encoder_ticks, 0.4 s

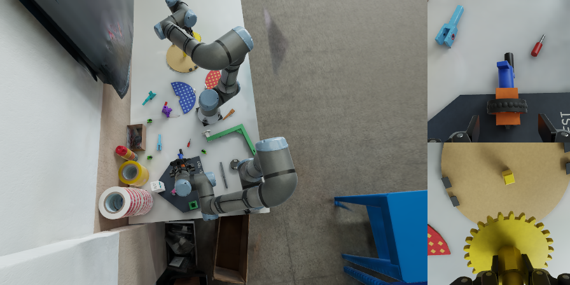R joints -166 -87 -113 -76 76 -67, -93 -765 193, -26 3 -97, -16 -99 1, 28. L joints -103 -86 -138 -43 61 85, 295 -34 94, -7 -49 -87, -99 15 0, 66. Camera 219 244 1429, -11 -24 -96, -91 42 0
155,1055,768,1188,2911,1286,28,877,1066,476,1558,2737,3014,66

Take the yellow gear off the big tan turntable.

109,1056,767,1181,2914,1294,0,877,1066,476,1558,2737,3014,66
